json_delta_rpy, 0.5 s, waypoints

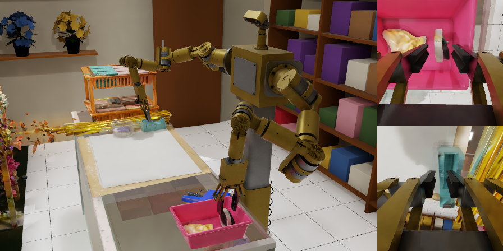R 390 -549 86, -24 9 -97, 9 -99 -12, 21. L 384 563 92, 0 -20 -98, -100 1 0, 44. Camera 945 1675 872, -33 -88 -34, -94 35 0

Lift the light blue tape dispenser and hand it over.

{"right": {"position": {"x": -7.3, "y": 0.7, "z": -21.3}, "rotation": {"roll": 0.0, "pitch": 0.1, "yaw": 0.1}, "grip": 0.00}, "left": {"position": {"x": 1.3, "y": -0.8, "z": 50.7}, "rotation": {"roll": 0.0, "pitch": -0.1, "yaw": 0.1}, "grip": 0.50}}
